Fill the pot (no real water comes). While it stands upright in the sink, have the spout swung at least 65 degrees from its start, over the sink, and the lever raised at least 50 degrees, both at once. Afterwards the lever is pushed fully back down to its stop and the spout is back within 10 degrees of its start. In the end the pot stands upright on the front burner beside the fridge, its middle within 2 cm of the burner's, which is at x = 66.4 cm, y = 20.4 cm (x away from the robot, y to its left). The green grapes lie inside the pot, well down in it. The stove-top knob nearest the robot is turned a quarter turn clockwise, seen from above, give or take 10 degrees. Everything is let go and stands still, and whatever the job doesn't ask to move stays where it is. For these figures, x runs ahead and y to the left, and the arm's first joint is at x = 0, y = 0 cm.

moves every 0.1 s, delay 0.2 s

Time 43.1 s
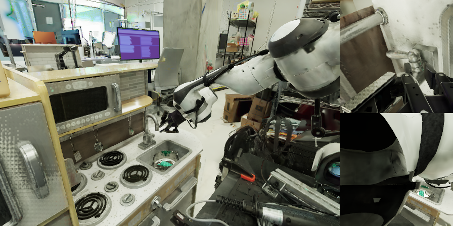C521 R489608464432569524541563435021e584505368

R510483477473509491500
R509484478474509491508
R509485480474509490500
R510488488482507492500
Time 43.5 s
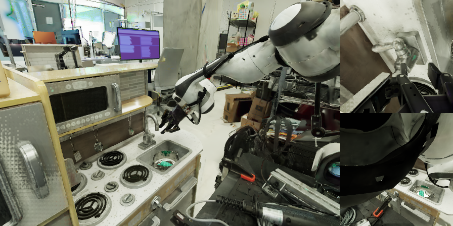C521 R490606457436576508539542418032e583496368

R510489491483507493500
R509491492484507494500
R509492492484507494500
R508492497489506495500
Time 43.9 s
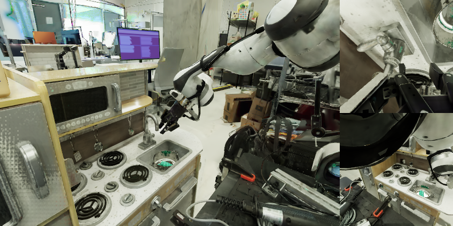C521 R489603452440580497536524410036e580491368

R508492497489505495508
R507492496488505494508
R508492495487506494506
R507492497488506495500
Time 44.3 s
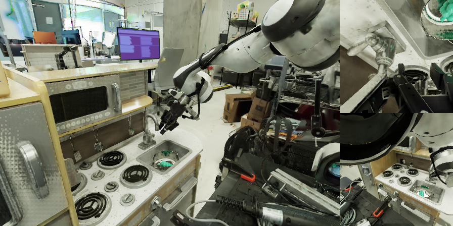C521 R489603449442580487533509406041e578491367

R507494499492505496500
R508496502495504497500
R508498504498503497500
R508499504498503498500
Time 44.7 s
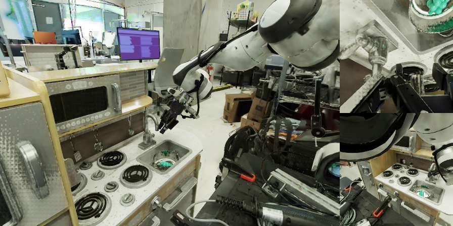C521 R489601446444580481530498405044e576492367

R508499504499502498500
R508499504499502498500
R507499503
R505498502
